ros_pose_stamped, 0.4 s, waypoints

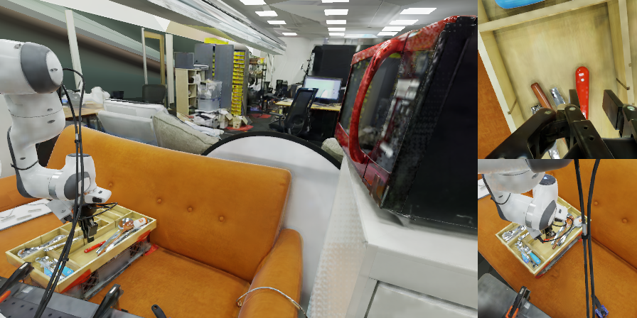R 487 251 182, -5 3 -100, 42 91 0, 29. Camera -134 -465 838, 92 19 -35, 22 -97 6
pose: {position: {x: 0.4867, y: 0.2514, z: 0.1822}, orientation: {x: -0.215, y: -0.976, z: -0.008, w: 0.027}}
gripper: {position: 0.0295}

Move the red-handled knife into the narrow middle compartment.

pose: {position: {x: 0.4810, y: 0.2529, z: 0.1305}, orientation: {x: -0.164, y: -0.986, z: -0.012, w: 0.028}}
gripper: {position: 0.0296}
